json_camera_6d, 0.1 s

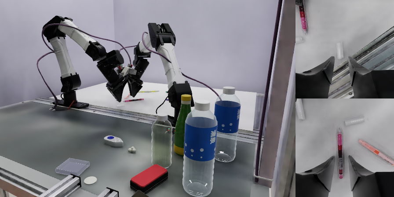R -88 -26 1205, -52 86 -1, -40 -23 89, 30. L -143 -3 1084, 51 73 45, 43 24 -87, 32. Camera 325, 0 -97 -26
{"right": {"position": [-0.088, -0.026, 1.205], "rotation": [-0.756, -0.463, -0.462, -0.403, -0.228, 0.887], "gripper": 0.030}, "left": {"position": [-0.143, -0.003, 1.084], "rotation": [0.745, -0.638, 0.195, 0.432, 0.238, -0.870], "gripper": 0.032}}

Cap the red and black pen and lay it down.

{"right": {"position": [-0.089, -0.001, 1.206], "rotation": [-0.759, -0.461, -0.459, -0.403, -0.222, 0.888], "gripper": 0.030}, "left": {"position": [-0.148, 0.025, 1.097], "rotation": [0.733, -0.638, 0.236, 0.484, 0.246, -0.840], "gripper": 0.032}}
